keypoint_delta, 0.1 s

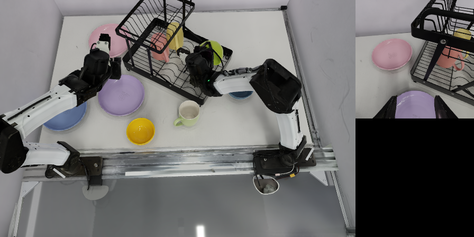R 105 831 673, 26 12 96, 14 98 -16, 5. L -251 791 579, 10 52 85, 99 1 -12, 50. Camera 1009, -1 92 40, 100 2 0

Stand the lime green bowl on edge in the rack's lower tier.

R491502505509492496507482500 L500500500504500499496500501
